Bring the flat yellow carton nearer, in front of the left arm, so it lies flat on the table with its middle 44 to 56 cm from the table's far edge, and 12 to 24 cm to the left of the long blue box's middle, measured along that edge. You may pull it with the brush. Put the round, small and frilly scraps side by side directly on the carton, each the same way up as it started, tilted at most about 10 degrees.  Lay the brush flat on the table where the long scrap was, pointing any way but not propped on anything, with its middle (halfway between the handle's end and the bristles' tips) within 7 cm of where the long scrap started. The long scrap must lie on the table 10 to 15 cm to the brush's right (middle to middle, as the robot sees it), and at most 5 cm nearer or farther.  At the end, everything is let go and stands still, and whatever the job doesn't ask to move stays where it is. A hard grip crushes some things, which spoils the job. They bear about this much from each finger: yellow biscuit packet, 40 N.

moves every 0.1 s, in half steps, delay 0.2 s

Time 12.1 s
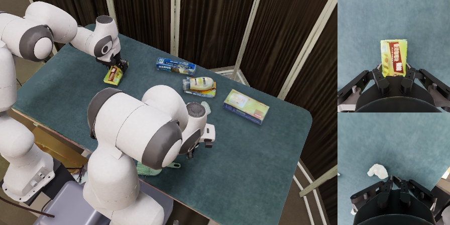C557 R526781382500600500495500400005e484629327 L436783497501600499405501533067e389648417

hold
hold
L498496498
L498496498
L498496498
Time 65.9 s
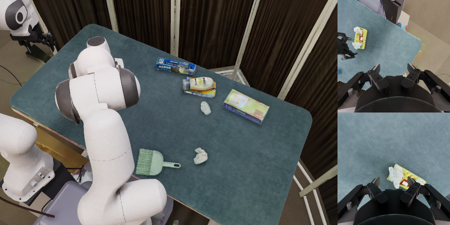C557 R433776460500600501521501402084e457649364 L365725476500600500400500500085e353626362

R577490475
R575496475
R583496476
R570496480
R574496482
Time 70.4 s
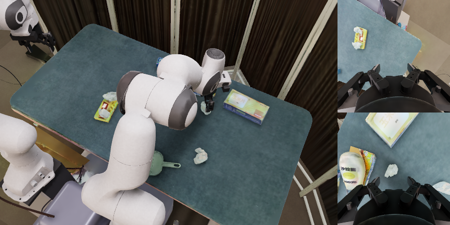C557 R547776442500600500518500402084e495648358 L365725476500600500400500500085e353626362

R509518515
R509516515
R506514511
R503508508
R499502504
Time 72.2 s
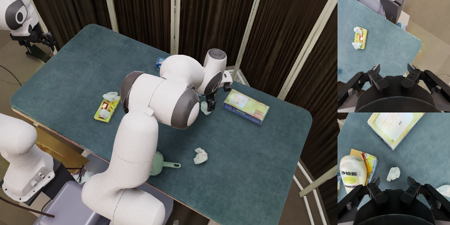C557 R549778444500600500518500402084e497651361 L365725476500600500400500500085e353626362

R497500496
R498516498498494498500
R496532499498488498500
R498532500500488498500
R502540502500490498500
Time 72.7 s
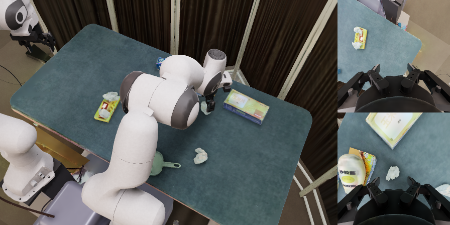C557 R548779443499600500519500402084e496651360 L365725476500600500400500500085e353626362

R507544505500492498500
R511546508500492498500
R512546510499494496500
R512544512
R512540512
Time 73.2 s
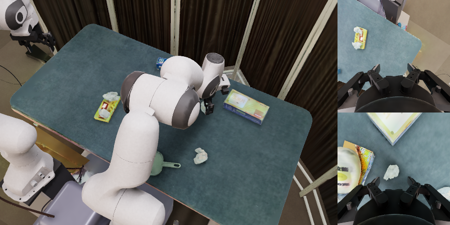C557 R546783442498600499524500403084e497652361 L365725476500600500400500500085e353626362

R512538512
R512536514
R514532514
R514526514
R514522514
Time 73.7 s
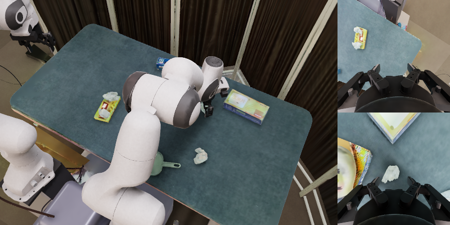C557 R546787441499600499525500403084e498654363 L365725476500600500400500500085e353626362

R515518516
R515516516
R512516514
R512512510
R509508507
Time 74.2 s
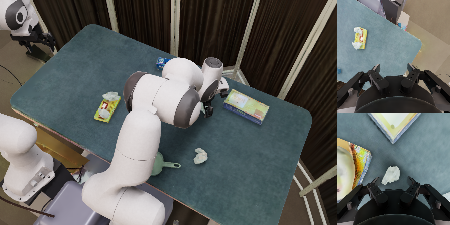C557 R547789442499600500525500403084e498655364 L365725476500600500400500500085e353626362

R507502503
R504498499
R501494496
R499494496
R497496494
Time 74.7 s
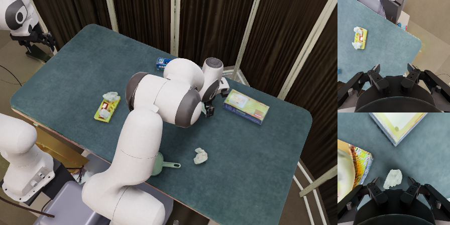C557 R548791444500600499526499403084e499657365 L365725476500600500400500500085e353626362

R497496496
R497496496
R497496496
R497496496
R497496496
R497496496500500500460
R497496496500500500460
R497496494500500502460
R497496494500500502460
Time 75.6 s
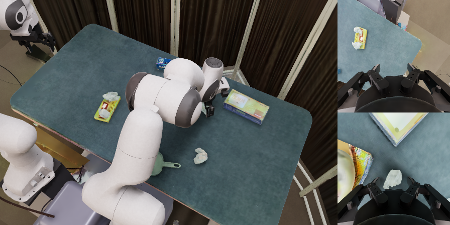C557 R549791444500600499526499404076e499657365 L365725476500600500400500500085e353626362

R495498495500500502460
R495498495500500502460
R493500497500500502460
R496500499500500500460
hold
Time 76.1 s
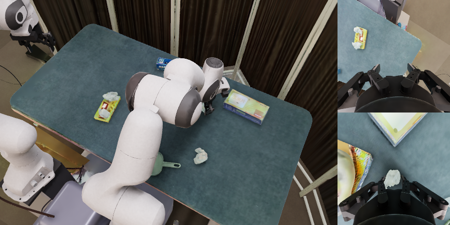C557 R548790443500600499526499403042e499657365 L365725476500600500400500500085e353626362

hold
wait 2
R498468502500496500490
R496436503500492500490
R476398500500482500490
R453372498498472500490
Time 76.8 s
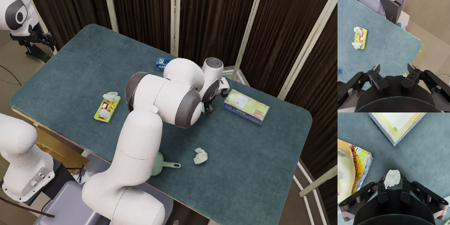C557 R548789443500600500526500404042e498655364 L365725476500600500400500500085e353626362

R428386492498468500490
R411412488498470500490
R402442486498472500490
R426472484496478501490
R427490486496478501490
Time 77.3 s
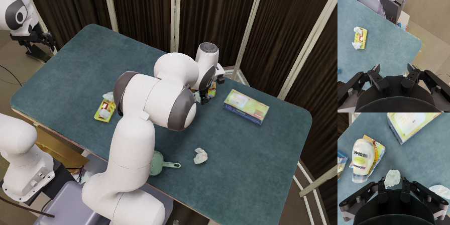C557 R539770445500600501539501408042e493645356 L365725476500600500400500500085e353626362

R427498488496478501490
R417498491498476500490
R432498495498480500490
R429496498500478498490
R427496498502478498490
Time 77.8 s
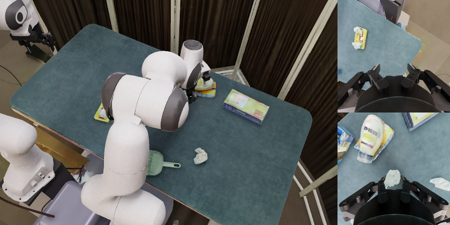C557 R523767443499600499550500413042e488641351 L365725476500600500400500500085e353626362

R416498498502476498490
R433498499502480500490
R429498500502478500490
R427498500502478498490
R419498501504476497490
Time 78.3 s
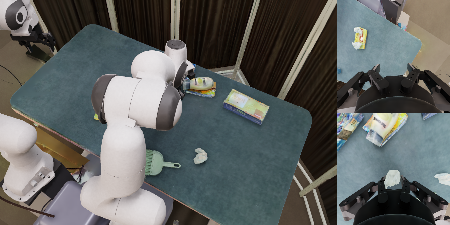C557 R508767443499600498559499419042e483638350 L365725476500600500400500500085e353626362

R433500501504480497490
R429498502504480499490
R427498500502480500490
R419498501502478498490
R436498503502480498490
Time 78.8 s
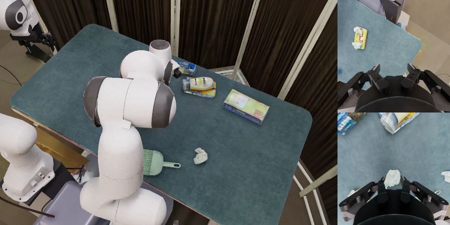C557 R493767443499600499568499427042e479637348 L365725476500600500400500500085e353626362

R430498504502480498490
R426498504504480499490
R417500503504480499490
R434500503504482499490
R430500504502482500490
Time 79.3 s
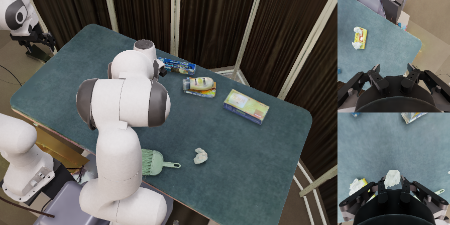C557 R478767442499600498577499436042e476636347 L365725476500600500400500500085e353626362

R428498504502482498490
R418498505502480498490
R432498505502484500490
R428500506502484500490
R424500506502484500490
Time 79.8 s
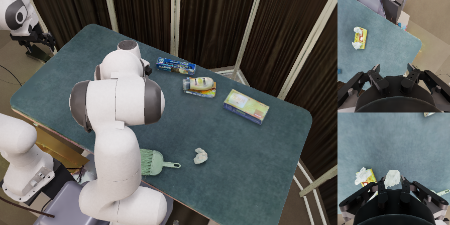C557 R463767442500600499584500446042e472636347 L365725476500600500400500500085e353626362

R416502508502482498490
R431502509502484500490
R425506512502484500490
R421508515502484500490
R412512519502482500490
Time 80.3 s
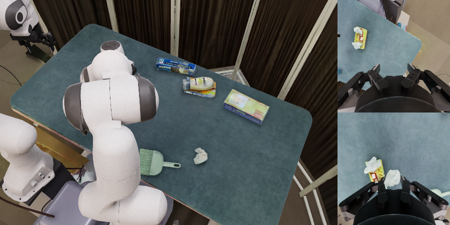C557 R449766441500600499590500456042e469636347 L365725476500600500400500500085e353626362

R426514520500486500490
R433538523500490500490
R443556524500494500490
R449568525500494500490
R458566525
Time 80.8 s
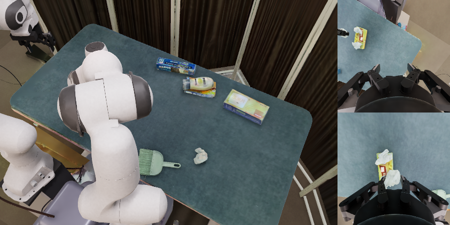C557 R436767439500600500594500466042e466637348 L365725476500600500400500500085e353626362

R470562527
R483556529
R491548530
R494544527
R496540527
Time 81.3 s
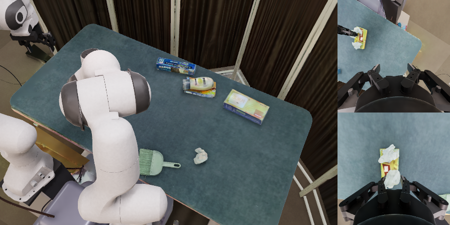C557 R430775439500600499595500470042e464641354 L365725476500600500400500500085e353626362

R496536527
R496536527
R496536527
R496534525
R496530525
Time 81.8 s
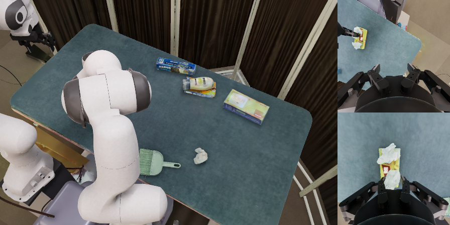C557 R430780439500600499595500470042e465643357 L365725476500600500400500500085e353626362

R496524525
R496520525
R496516525
R498516525
R498516523
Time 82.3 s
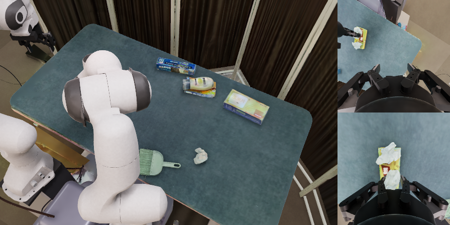C557 R430782440500600499595500470042e464644359 L365725476500600500400500500085e353626362

R497514517
R497510509
R499504504
hold
R502494498
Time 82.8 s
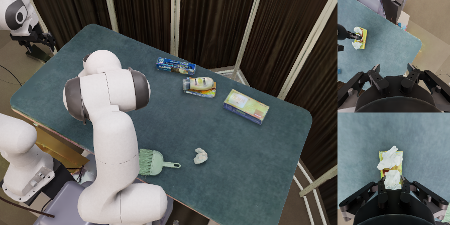C557 R429784443500600500595500468042e463646361 L365725476500600500400500500085e353626362

R501492496
R503492495
R503494495
R503494495
R503494495
R503494495
R503494493
R503496493
R503498491
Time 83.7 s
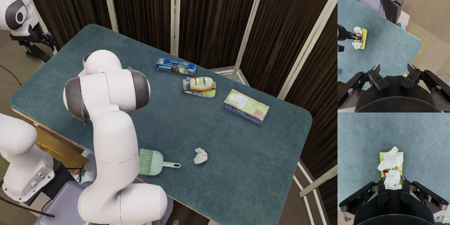C557 R429784443500600500595500468042e463646361 L365725476500600500400500500085e353626362

R503500493
R501500494
hold
hold
hold
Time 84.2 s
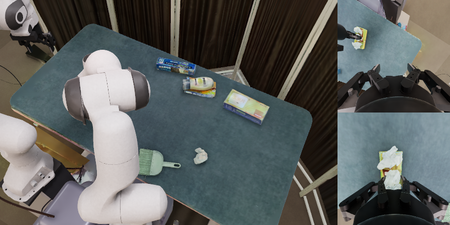C557 R430784443500600500595500468042e463646361 L365725476500600500400500500085e353626362

hold
R500500502500500500540
R500500502500500500540
R500498502500500500540
R500498502500500500536
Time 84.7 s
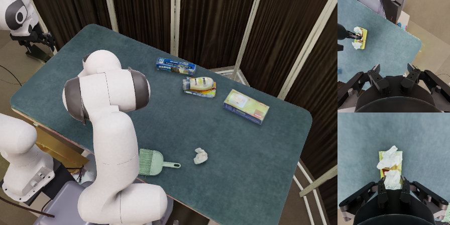C557 R430784442500600500595500468045e463646361 L365725476500600500400500500085e353626362

R500494502500500500524
R500490502498500500513
R502460498
R505430493
R524424474498510500470
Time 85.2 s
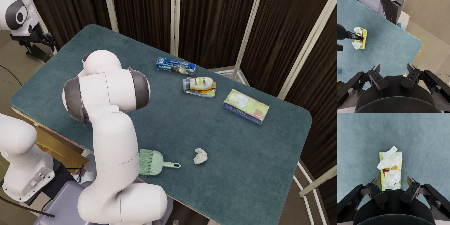C557 R430783443500600500595500468084e464645360 L365725476500600500400500500085e353626362

R539428453498522502470
R550444433497530505472
R557464418497536505486
R560478411497538505500
R559484413497538505500
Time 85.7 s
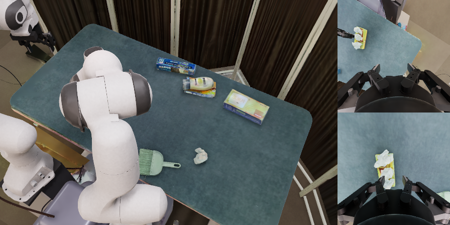C557 R437772439502600501592499460055e465638351 L365725476500600500400500500085e353626362

R557490418499538506500
R560492423501540506500
R561492427501540506500
R561492427503540506500
R561492427503540506500
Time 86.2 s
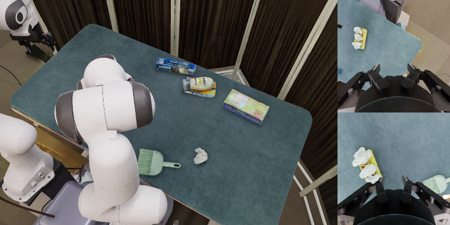C557 R449770425502600499580497440054e467632339 L365725476500600500400500500085e353626362

R559492429503540506500
R561492429503540504500
R561492429503540504500
R560492431505540503500
R560492431505540505500
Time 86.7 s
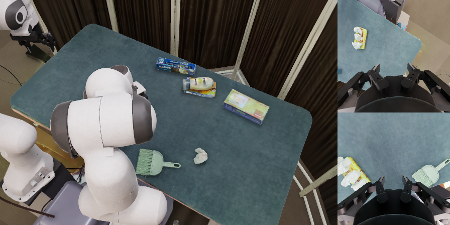C557 R462770412502600498564497423054e469628328 L365725476500600500400500500085e353626362

R562492431505540505500
R560492433505540505500
R562492433505540503500
R562492433505540503500
R560494435505540503500
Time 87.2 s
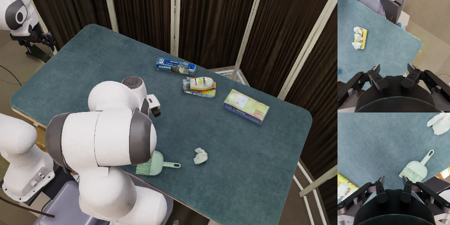C557 R475770398502600498544497410054e469626318 L365725476500600500400500500085e353626362

R560496435505540503500
R561500437507540503500
R561502437507540503500
R561510439507540503500
R559516442505538503500
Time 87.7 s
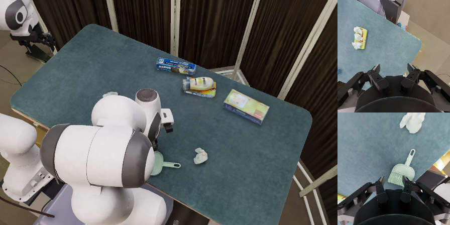C557 R488770385501600497521497402054e468625309 L365725476500600500400500500085e353626362

R554518448505536503500
R542516463504528501500
R530522475504522501500
R522526486504518499500
R516532487502514502500
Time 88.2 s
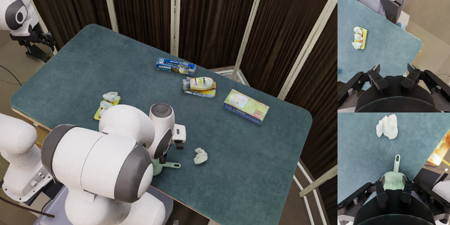C557 R498774374500600498500498400054e469625306 L365725476500600500400500500085e353626362

R512538488500512502500
R510540488498510502500
R510538488498510502500
R508538487498510502500
R508536489498508502500
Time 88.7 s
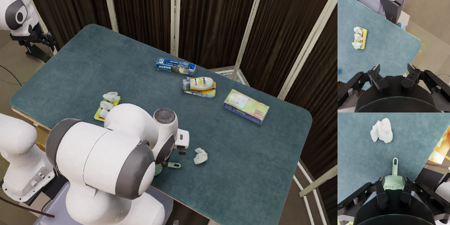C557 R501776373501600500493500400054e470625308 L365725476500600500400500500085e353626362

R506534489498508502500
R505530491500506502500
R503524493
R499520496
R500516498
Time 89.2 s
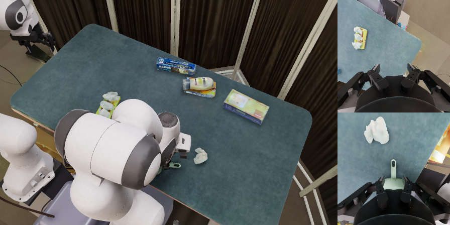C557 R502780371500600500489500401054e473626313 L365725476500600500400500500085e353626362

R498514498
R498512500
R500508502
R501504504
R503498506
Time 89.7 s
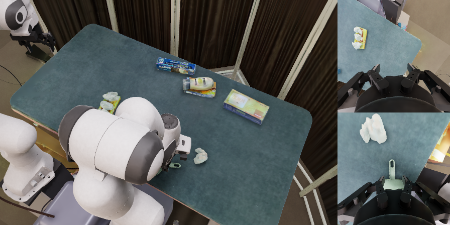C557 R502782370499600499487499401054e474626316 L365725476500600500400500500085e353626362

R505494507
R505494507
R503494504
R500496500
hold
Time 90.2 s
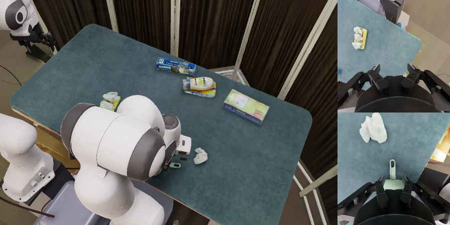C557 R502783371499600499487499401054e475626317 L365725476500600500400500500085e353626362

R497498496
R497498496
R497498496
R496510499498500500500
R496520501
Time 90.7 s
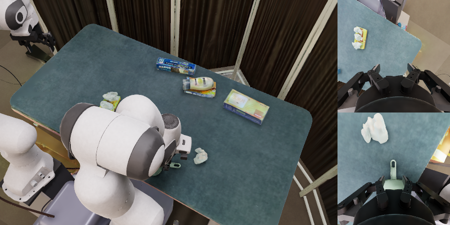C557 R503782371499600499488499401054e474626318 L365725476500600500400500500085e353626362

R496528503
R496530503
R499532506
R501530506
R501530508
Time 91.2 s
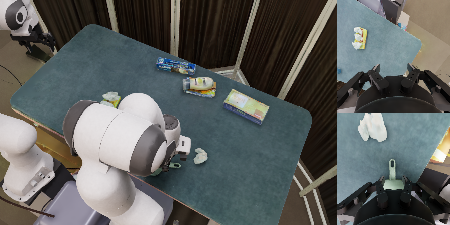C557 R502784370499600498488498401054e476627320 L365725476500600500400500500085e353626362

R501528508
R501526508
R499520506
R499516506
R501510506
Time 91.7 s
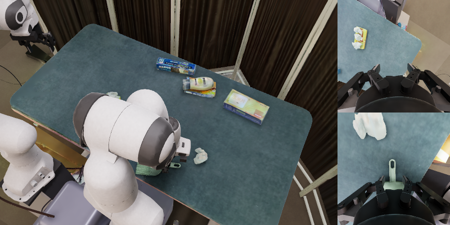C557 R502788370498600498489498401054e479628326 L365725476500600500400500500085e353626362

R501508506
R501506508
R501506506
R501506504
R502506502
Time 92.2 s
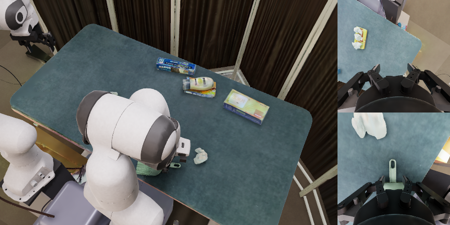C557 R502789371499600498489498401054e480629327 L365725476500600500400500500085e353626362

R502504500
hold
hold
hold
hold
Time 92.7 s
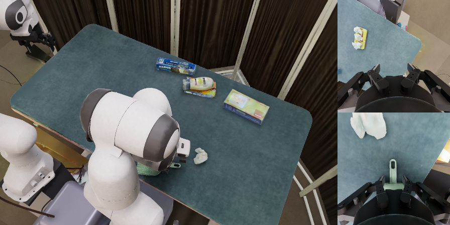C557 R502790371499600499487498401054e482629329 L365725476500600500400500500085e353626362

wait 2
R498498500502500500460
R498498500502500500460
R498498500500500500460
R498498498500500500461
R498498498500500500476
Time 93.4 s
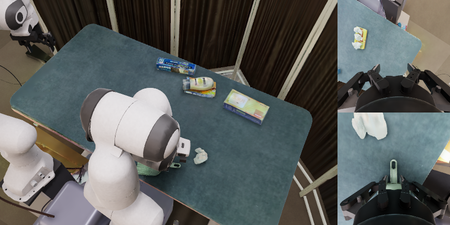C557 R502790371499600499488499401031e482629329 L365725476500600500400500500085e353626362

R498498498500500500479
R498498498500500500479
R498498498500500500479
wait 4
R501472504500496500490
R506446509500490500490
R522438533500482500490
R542436558502474500490
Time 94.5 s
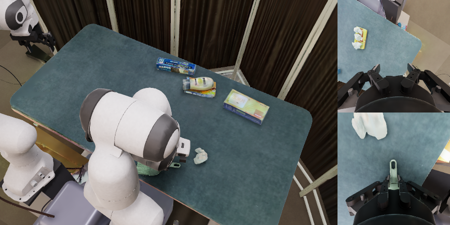C557 R502790372499600499488499401021e481629328 L365725476500600500400500500085e353626362

R550446569502474500490
R555466576502472500490
R562484579500472502490
R563498577498472502490
R567516574496472503490
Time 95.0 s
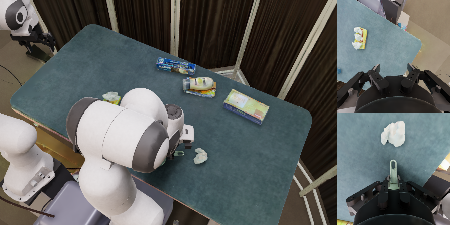C557 R507780382500600501502501400021e477627322 L365725476500600500400500500085e353626362

R566528570494472503490
R561536561494474501490
R557536551492478501490
R546530533494484501490
R540532520494488501490
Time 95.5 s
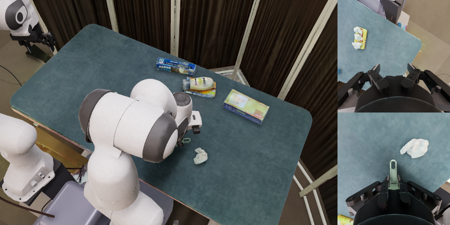C557 R514780395500600502516502401021e482629329 L365725476500600500400500500085e353626362

R534532509494490499490
R531534505496492499490
R529532503496492499490
R529532505498494498490
R532532507498494498490
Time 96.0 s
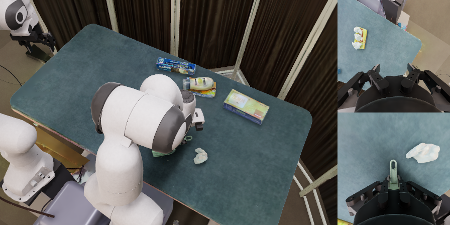C557 R516784398498600500520501402021e486632335 L365725476500600500400500500085e353626362

R532532509499494496490
R532530507499492496490
R532526507499494496490
R527520506500494498490
R527514506500494498490
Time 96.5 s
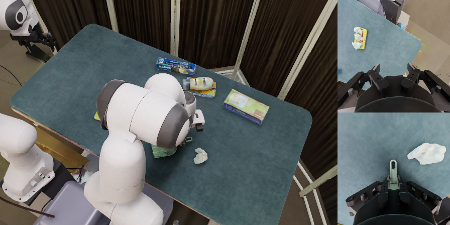C557 R517787399498600500521500402021e488634338 L365725476500600500400500500085e353626362

R527512506499494496490
R527510504499494496490
R525510504499494496490
R523510502
R514510502
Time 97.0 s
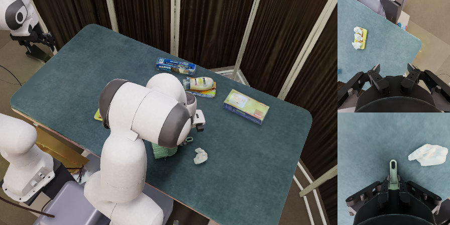C557 R518788399499600500522500402021e489634340 L365725476500600500400500500085e353626362

R508508501
R502504502
hold
R498496500
R498496498
